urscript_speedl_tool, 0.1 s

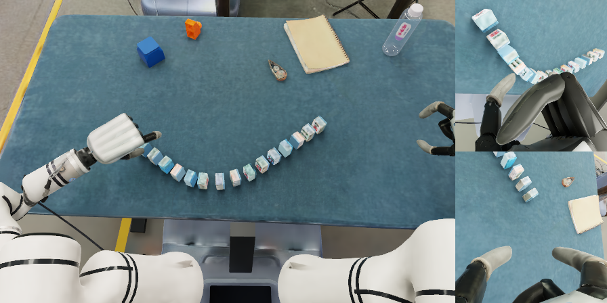R 408 636 319, -44 77 46, 5 -49 87, 47, tips 5 94 127, -4 136 139, -16 84 83, -30 82 71, -46 85 63. L -212 703 325, 54 84 8, 76 -52 40, 47, tips 21 87 129, 37 130 143, 35 81 84, 45 81 68, 59 83 57. Camera 856, -2 92 39, 100 3 0

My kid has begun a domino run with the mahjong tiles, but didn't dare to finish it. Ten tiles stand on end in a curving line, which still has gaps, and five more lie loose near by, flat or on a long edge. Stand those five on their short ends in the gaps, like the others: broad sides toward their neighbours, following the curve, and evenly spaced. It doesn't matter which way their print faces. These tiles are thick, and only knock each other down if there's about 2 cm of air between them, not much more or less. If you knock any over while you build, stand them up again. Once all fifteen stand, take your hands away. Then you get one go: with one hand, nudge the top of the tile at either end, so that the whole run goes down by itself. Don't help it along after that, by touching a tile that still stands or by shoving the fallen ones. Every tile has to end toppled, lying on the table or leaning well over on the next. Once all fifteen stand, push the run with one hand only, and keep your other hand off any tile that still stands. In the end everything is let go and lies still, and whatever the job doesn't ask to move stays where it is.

speedl(in_tool([0.000, 0.000, 0.000, 0.00, 0.00, 0.00]), a=5) # right
rq_move(119) # right
set_thumb([0.000, 0.000, 0.000]) # right
set_index([0.000, 0.000, 0.000]) # right
set_middle([0.000, 0.000, 0.000]) # right
set_ring([0.000, 0.000, 0.000]) # right
set_little([0.000, 0.000, 0.000]) # right
speedl(in_tool([0.089, -0.043, -0.117, -0.50, 0.06, -1.09]), a=5) # left
rq_move(112) # left
set_thumb([0.000, 0.000, 0.000]) # left
set_index([0.000, 0.000, 0.000]) # left
set_middle([0.000, 0.000, 0.000]) # left
set_ring([0.000, 0.000, 0.000]) # left
set_little([0.000, 0.000, 0.000]) # left
